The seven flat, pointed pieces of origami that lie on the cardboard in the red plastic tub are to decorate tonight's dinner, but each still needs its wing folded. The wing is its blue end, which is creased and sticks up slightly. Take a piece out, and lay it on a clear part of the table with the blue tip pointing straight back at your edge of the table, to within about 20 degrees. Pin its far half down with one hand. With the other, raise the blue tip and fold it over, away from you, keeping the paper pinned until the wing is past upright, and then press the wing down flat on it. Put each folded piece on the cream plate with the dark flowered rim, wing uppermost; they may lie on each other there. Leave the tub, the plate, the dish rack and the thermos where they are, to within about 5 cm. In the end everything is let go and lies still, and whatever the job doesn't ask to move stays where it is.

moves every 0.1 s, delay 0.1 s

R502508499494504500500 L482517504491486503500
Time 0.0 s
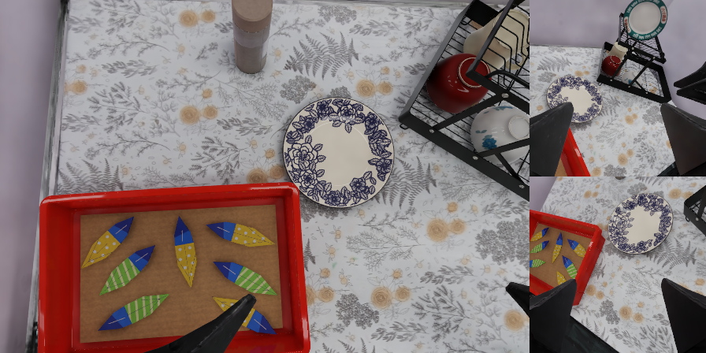C582 R582601240444539573582538542091 L510578230550499587577455455092

R505515497488508501500 L464533508483472505500
R503524497479512502487 L467549497473470508494
R499530497473514504487 L474554484468472509494
R495533499468516507478 L485554475463475509490
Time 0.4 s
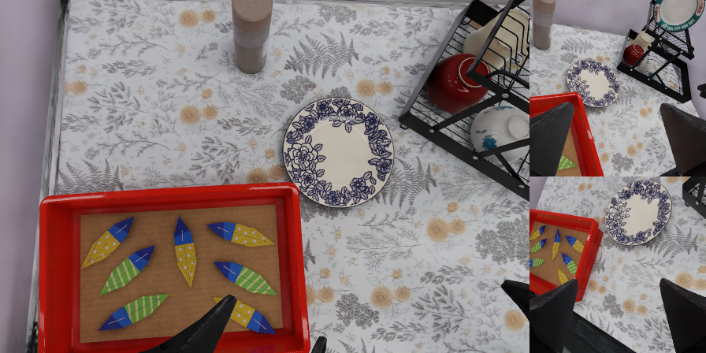C582 R582611240450553569585546526077 L507591228534525590587454480086

R493531499467517511487 L488556473459474509493
R494528501467519516479 L485559478456470508489
R495528503467520520487 L483562479454467507493
R497531501469522523478 L480564478453466503490
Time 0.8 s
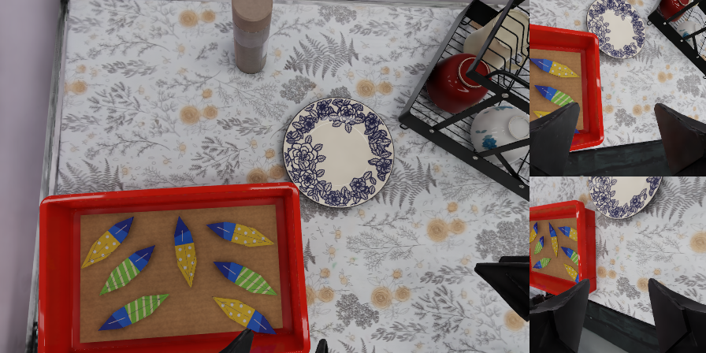C582 R582621241455568558580559493053 L509609223511565576592464517074

R496539497469522525486 L482561475453466498493
R495546486473520524481 L483560474454466491489
R494543480479519523490 L487559473454468487493
R492538471488516519490 L485563476457469485490
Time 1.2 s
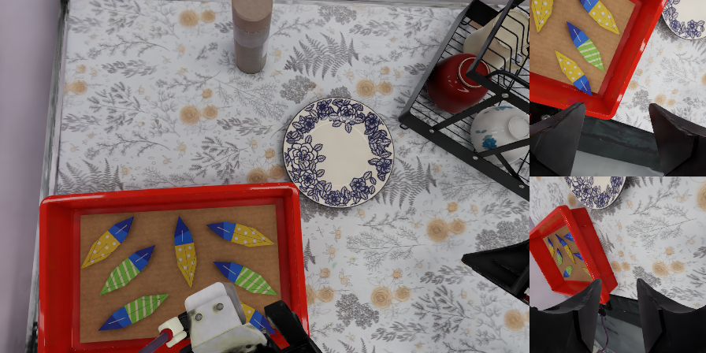C582 R583638237454576546566564460032 L504625220493589546579477556063

R490531467495513516500 L486564479459470484494
R486527466501509511500 L489561483468474485492
R485528468503508508500 L492555488476478486500
R486530468504507505500 L498547492486487489500
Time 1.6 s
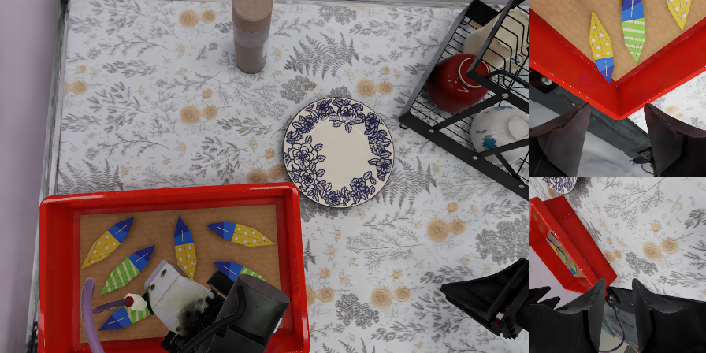C582 R580653221450574545555567451029 L496648215495600506553497585055

R487532468504506504500 L501542494492492492500
R488530469503504503500 L503535495495497495500
R488528470503502503500 L503531494496499497500
R490519479502502502500 L501522494497499499500
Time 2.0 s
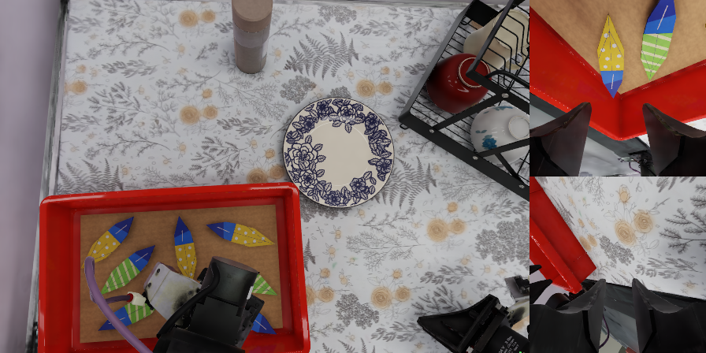C582 R576664208448574543556568452029 L496659214499600501549500587055

R492512486503501502500 L500516494
R496502499503504502500 L500508494
R498498504503504502500 L500504495
R499497506503504502500 L499502494
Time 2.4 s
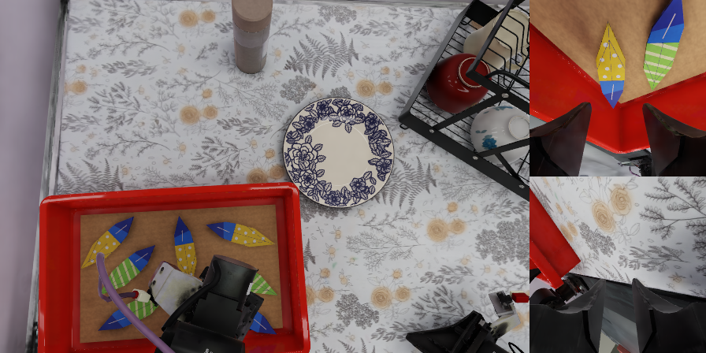C582 R575668203447573542556568453029 L496663214499600501549499587055

R499497505503502501500 L499501493497499500500
R499498504502502501500 L499501492496500500500
R499498504 L499501491496500500500
R499498503 L499501492496500500500
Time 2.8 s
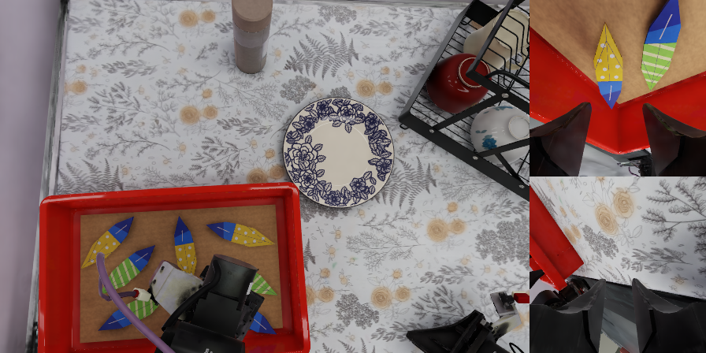C582 R575667204447573544555569453029 L496663215500600502549499587055

R499499502 L498501492496500500500
L498501493497500500500
L498501495
L499500497
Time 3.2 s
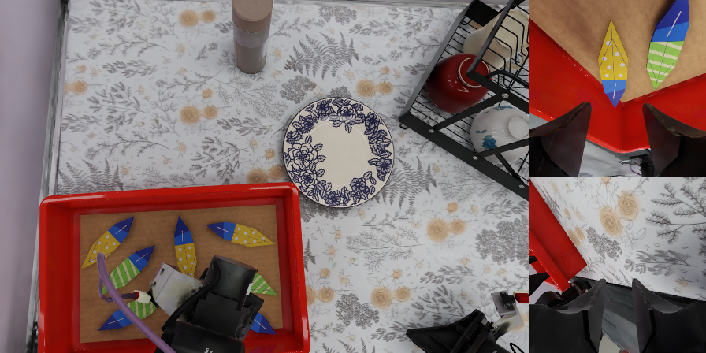C582 R574667205447572545554570453029 L496663213500600499549501587055

hold
hold
hold
hold
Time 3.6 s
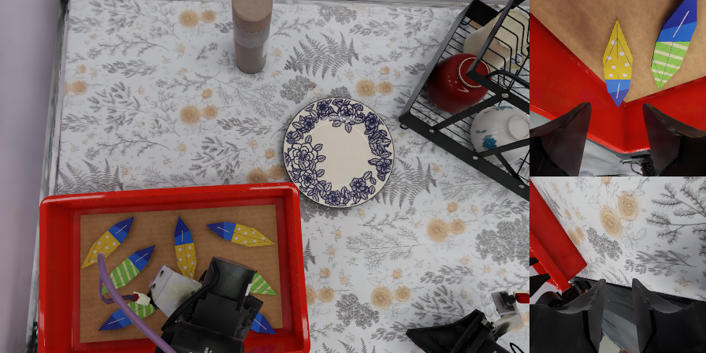C582 R574667205447572545554570453029 L496663212500600498549502587055

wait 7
L501504506503500500500
L502508510505500499500
L501518509504500500500
L499526505
L498529502501500500500
L499528502500500500500
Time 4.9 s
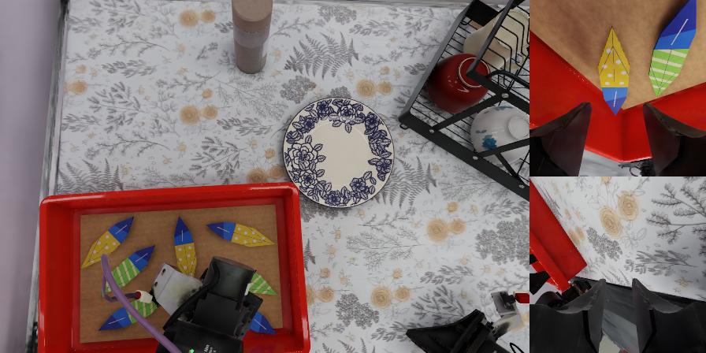C582 R574667205447572545554570453029 L496669212500600499548500588055

L500522504
L501518504
L500516503
L499515501500500501500
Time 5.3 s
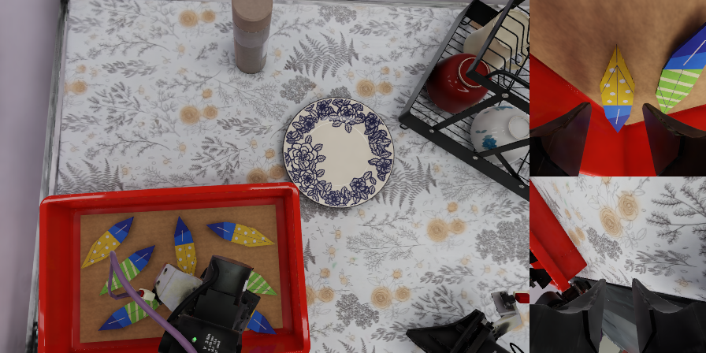C582 R574667205447572545554570453029 L495674212500600499548501588055

L498515499
L498514498498500501500
L498512497
L498509496498500501500
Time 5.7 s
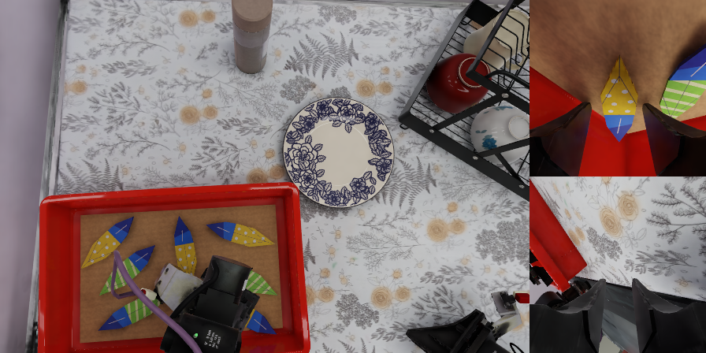C582 R574667205447572545554570453029 L495676212500600498548501588054

L498507496498500502488
L498504497498500502488
L498504497499500502479
L497504496498500502487
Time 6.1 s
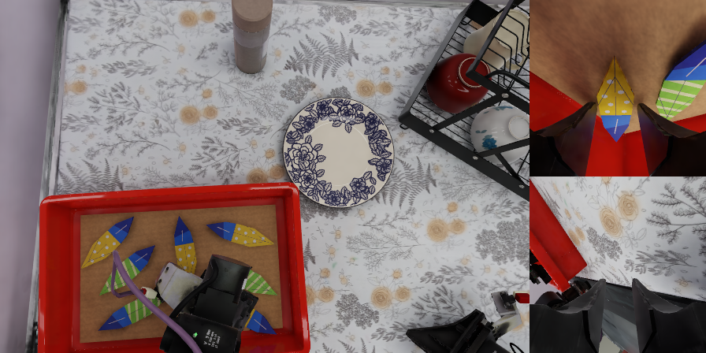C582 R574667205447572545554570453029 L495676213501600500548500588040

L497505496498500502479
L497506495498500502485
L497505495498501502486
L497505495498501502486
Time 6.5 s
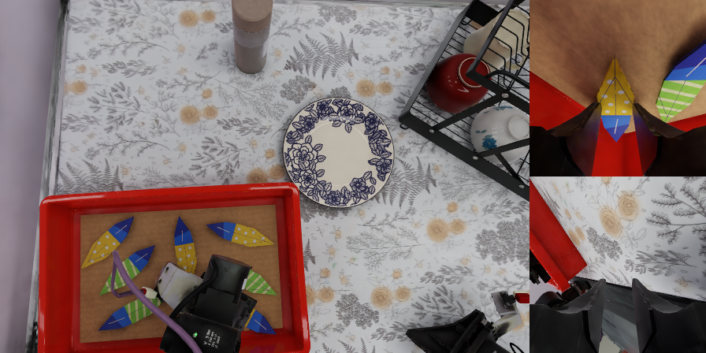C582 R574667205447572545554570453029 L495676213501600499548500588034

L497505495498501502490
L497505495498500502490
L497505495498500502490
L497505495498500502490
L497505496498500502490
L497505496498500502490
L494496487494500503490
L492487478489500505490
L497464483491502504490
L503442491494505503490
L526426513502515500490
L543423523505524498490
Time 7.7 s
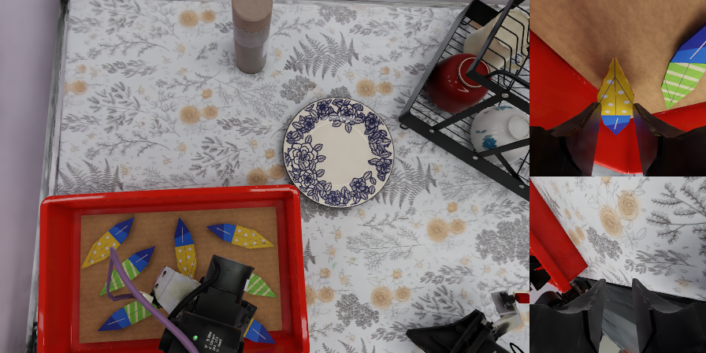C582 R574667205447572545554570453029 L497664212499600496551504586023

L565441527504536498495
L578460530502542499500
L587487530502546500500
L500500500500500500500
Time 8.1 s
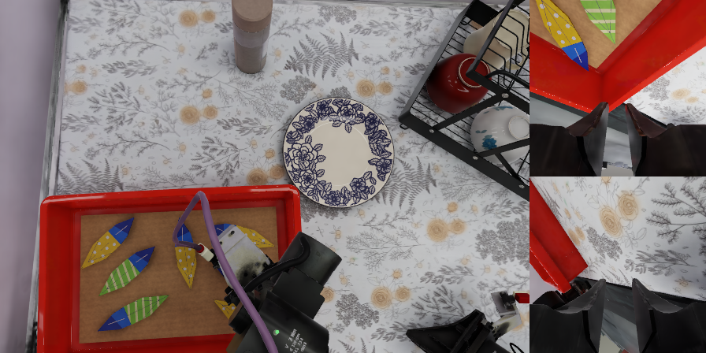C582 R574667205447572545554570453029 L521650222499600499581502558019

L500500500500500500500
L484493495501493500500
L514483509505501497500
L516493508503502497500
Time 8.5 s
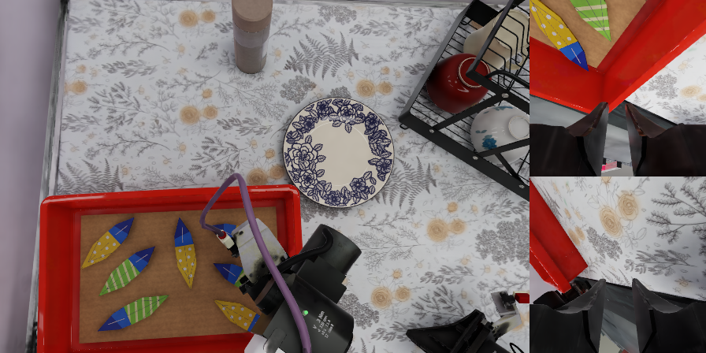C582 R574667205447572545554570453029 L519652221497600497582504557019

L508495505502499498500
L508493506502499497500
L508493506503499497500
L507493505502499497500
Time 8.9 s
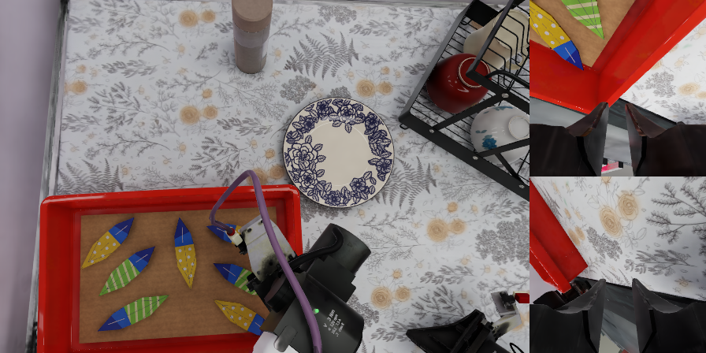C582 R574667205447572545554570453029 L519652221497600497582504557019

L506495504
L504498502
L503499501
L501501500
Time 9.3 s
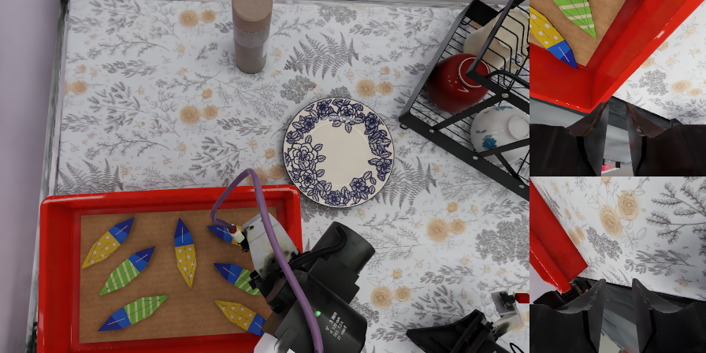C582 R574667205447572545554570453029 L520650222498600499581502558019

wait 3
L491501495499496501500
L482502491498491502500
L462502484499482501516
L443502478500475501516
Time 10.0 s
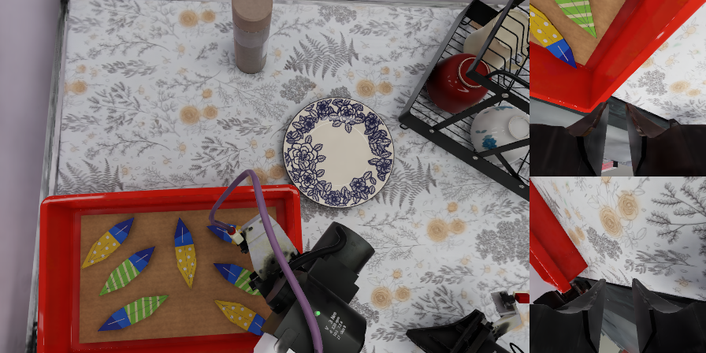C582 R574667205447572545554570453029 L518651221498600498578503562023

L433506480503470499524
L435512484505469499513
L451529485501477500512
L467541487498484501500
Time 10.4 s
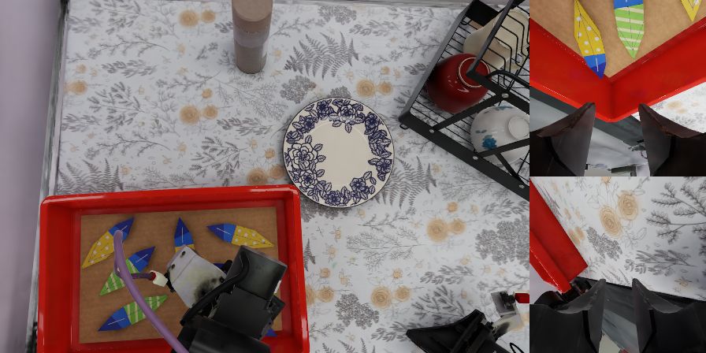C582 R574667205447572545554570453029 L497654215501600501552498585048

L483541489497493502500
L491536491497498502500
L495522496
L496514498
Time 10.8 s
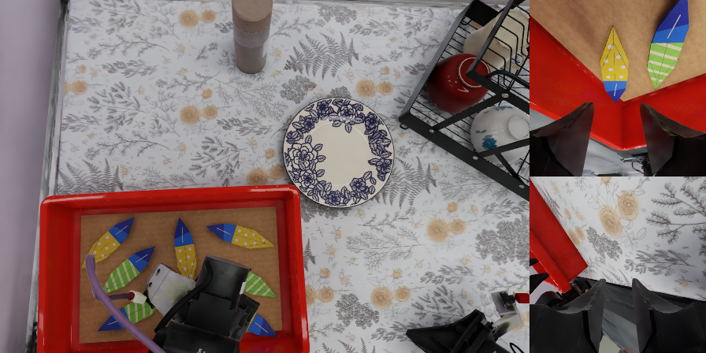C582 R574667205447572545554570453029 L495663212500600498549502587049

L496508498
L495507497
L495506495
L495506494
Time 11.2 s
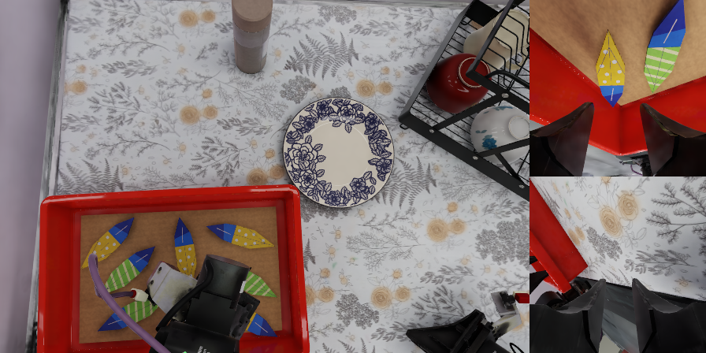C582 R574667205447572545554570453029 L495664213501600500549500587049

L495505495
L496503497
L497501499
hold
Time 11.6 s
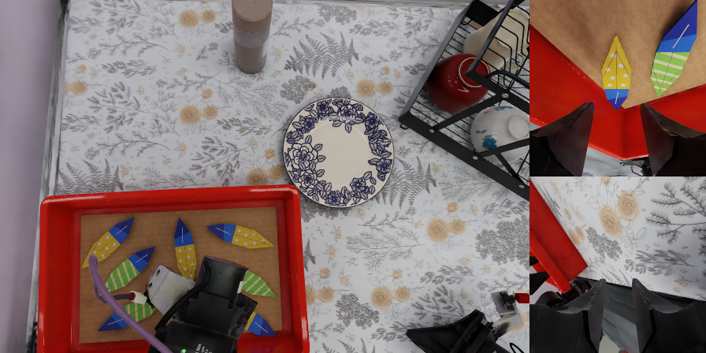C582 R574667205447572545554570453029 L494665212500600498548502588049

hold
hold
hold
hold
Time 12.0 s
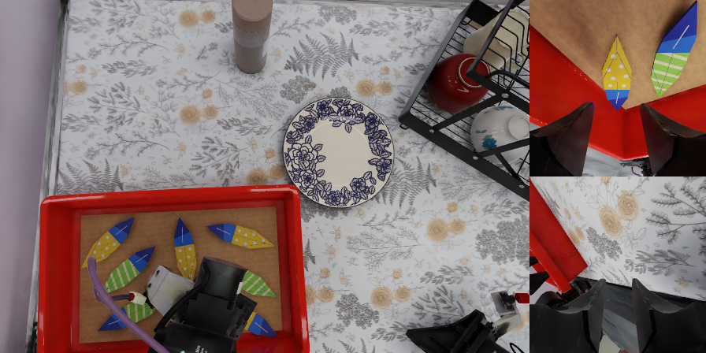C582 R574667205447572545554570453029 L494665212500600498549502587049

hold
L501504504502500500500
L502508508504500499500
L501516506503501499500
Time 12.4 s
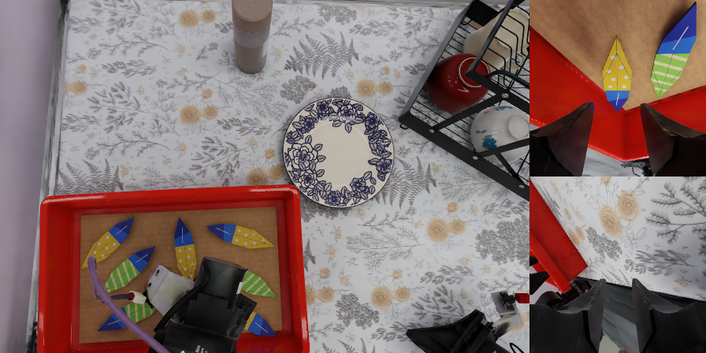C582 R574667205447572545554570453029 L494666212499600499549501587049

L500523504
L500524502500500500500
L501522502
L501517503
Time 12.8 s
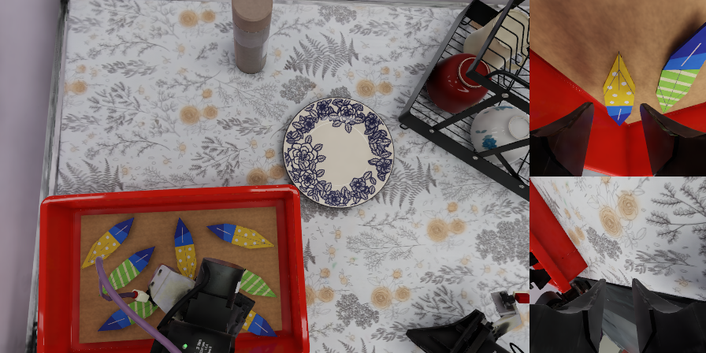C582 R574667205447572545554570453029 L493673212499600499549502587049

L501514503501500500500
L500512501500500500500
L500511499499500501500
L499509497498500501500
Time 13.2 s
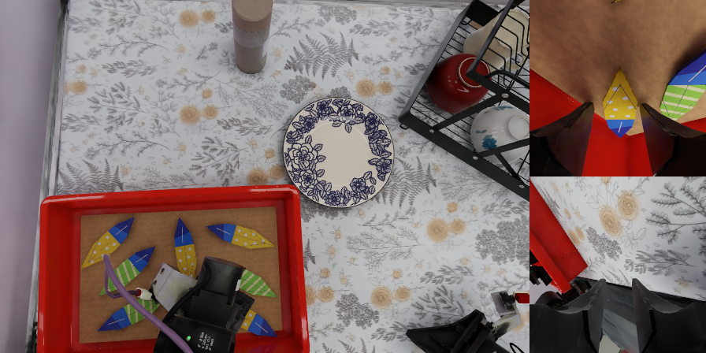C582 R574667205447572545554570453029 L493676212499600499550501587049

L498509494496500501500
L499508495497500501490
L499506496497500501490
L499505496497500501482
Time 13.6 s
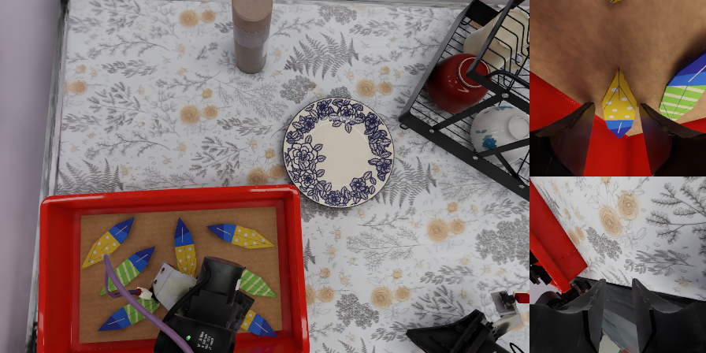C582 R574667205447572545554570453029 L493676212500600500550500587041

L498505496497500502488
L498506495497500502480
L498507494497500502485
L498507494497500502485
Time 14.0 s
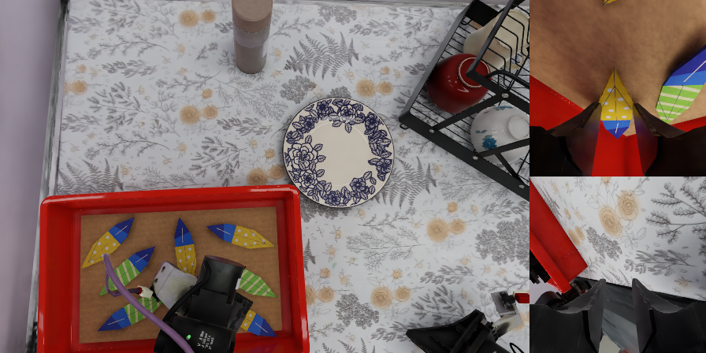C582 R574667205447572545554570453029 L493676213500600500550500587034

L497506494497500502485
L497506494497500502490
L497507494496500502490
L498506494497500502490
L498506494497500502490
L498507494497500502490
L497507494497500502490
L497507494497500502507
L497507494496500502500
L498507494496500502500
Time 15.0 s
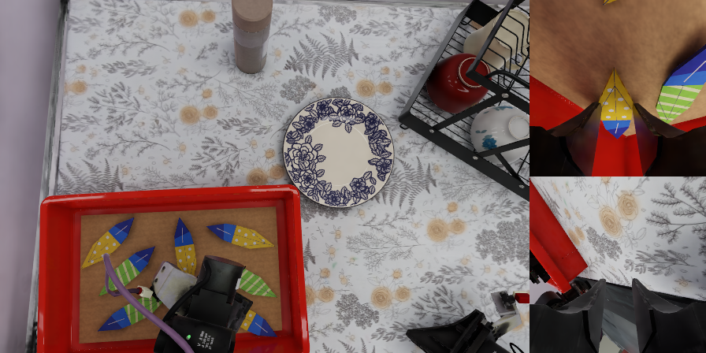C582 R574667205447572545554570453029 L493676213500600500550500587034

L498506494497500502500
L498506494497500502500
L497506494497500502500
L497507494497500502500
L497507494496500502500
L498506494497500502500
L498507494497500502500
L497507494497500502500
L497506494497500502500
L497506494496500502500
L497501494496500502500
L497496493495500502500
L498492497497500501500
L499487500
L499488501
L501489504
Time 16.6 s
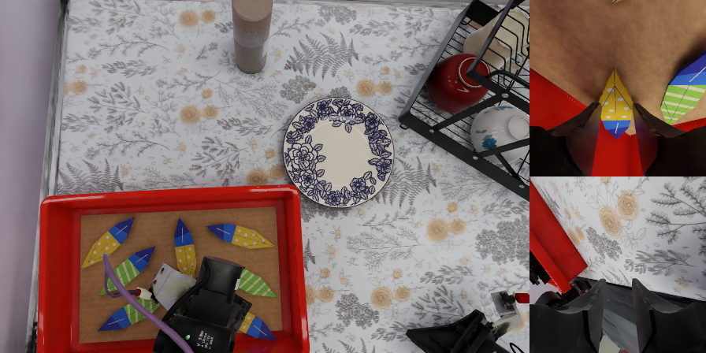C582 R574667205447572545554570453029 L493675212499600498550502587034

L501493502
L501494501
L501494502
L501494503
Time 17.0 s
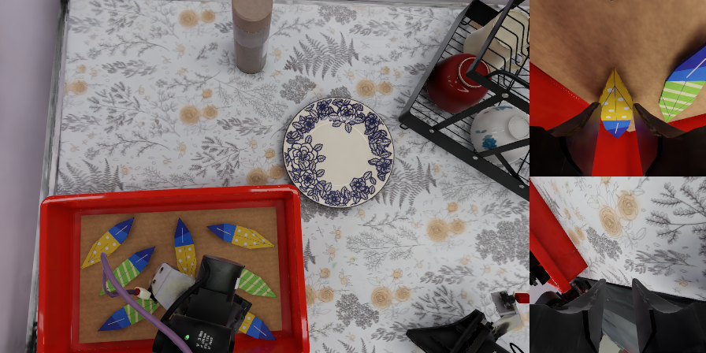C582 R574667205447572545554570453029 L493674212499600498550502587034

L501495503
L501497502
hold
hold
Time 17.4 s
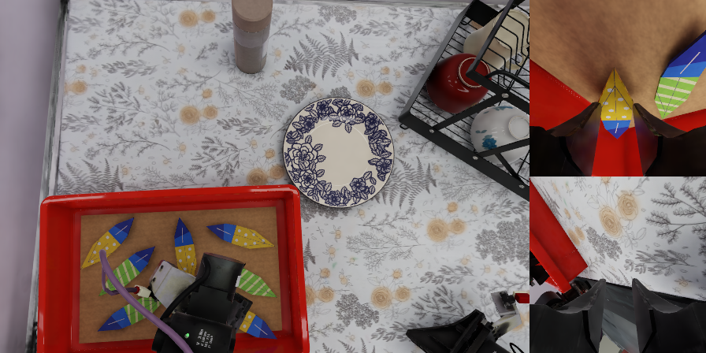C582 R574667205447572545554570453029 L493673212499600497550503587034

hold
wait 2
L498491492497499501500
L496482484493499502500
L502461491496501501500
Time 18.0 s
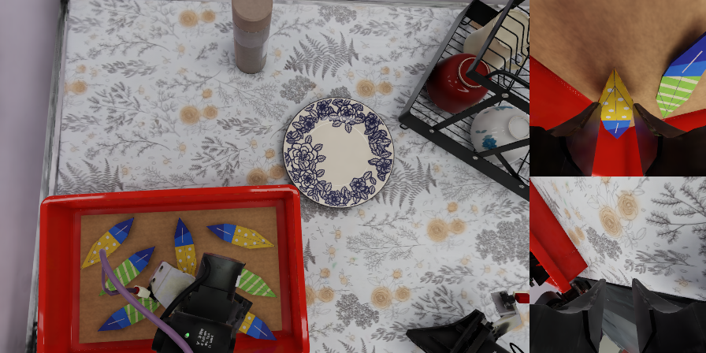C582 R574667205447572545554570453029 L493672212498600495550505587034

L507445500500503500500
L527439514504513498500
L543442520504522498500
L564463521501534499500
